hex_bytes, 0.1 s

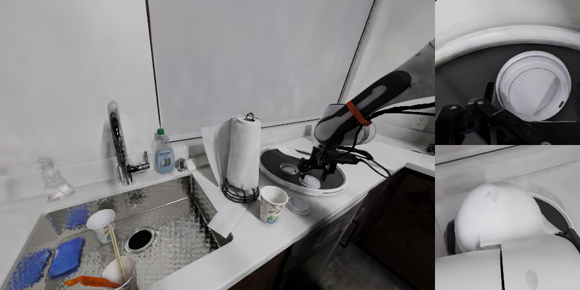R 460 428 591, 0 100 -1, -100 0 8, 88. Camera 473, 2 42 91, 100 -5 0

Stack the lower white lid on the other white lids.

7FB802804800800800002
